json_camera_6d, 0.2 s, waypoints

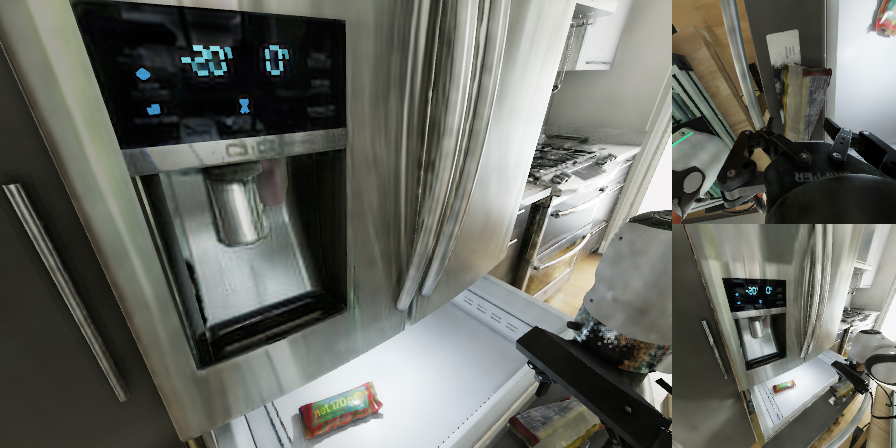R 359 304 442, 2 89 45, -40 -40 83, 87. Camera 457, -4 -91 -42
{"arm": {"position": [0.359, 0.304, 0.442], "rotation": [-0.918, 0.192, -0.346, -0.396, -0.403, 0.825], "gripper": 0.087}}

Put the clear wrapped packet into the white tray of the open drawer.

{"arm": {"position": [0.356, 0.306, 0.442], "rotation": [-0.918, 0.190, -0.350, -0.397, -0.393, 0.829], "gripper": 0.087}}
